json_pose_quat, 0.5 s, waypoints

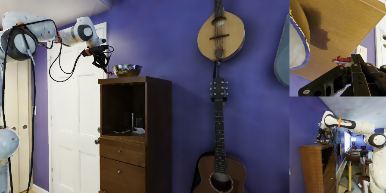R 626 114 665, 55 4 -83, -41 88 -23, 2. Camera -151 -720 494, 84 55 -1, 55 -84 0
{"arm": {"position": [0.626, 0.114, 0.665], "rotation": [0.285, -0.237, 0.927, -0.051], "gripper": 0.002}}

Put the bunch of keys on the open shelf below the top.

{"arm": {"position": [0.604, 0.115, 0.678], "rotation": [0.275, -0.239, 0.930, -0.050], "gripper": 0.000}}
